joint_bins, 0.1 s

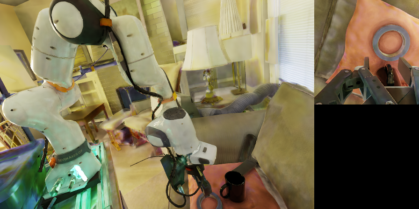R joints -38 41 9 -137 29 186 -53, 401 -251 271, 12 -2 -99, 14 99 0, 50. Camera 190 -641 801, 28 90 -33, 90 -37 -24

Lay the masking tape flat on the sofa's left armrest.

128 132 129 131 128 130 127 143
